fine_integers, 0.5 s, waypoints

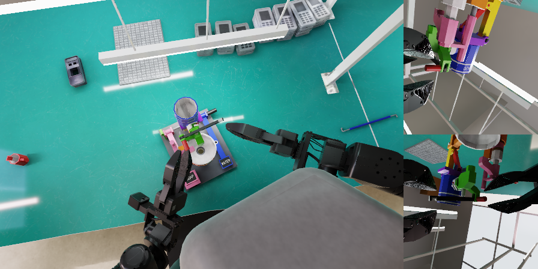R 329 -59 291, 53 84 -9, -11 17 98, 34. L 295 76 258, 81 -42 40, -17 49 85, 36. Camera 168 51 861, 27 -6 -96, -21 -98 0
32891,-5907,29065,3733,19813,17135,3362,29479,7623,25801,8795,7836,6378,3600

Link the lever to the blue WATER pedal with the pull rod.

32890,-5906,29055,3740,19813,17130,3400,27983,8595,24823,8890,7789,6412,3709
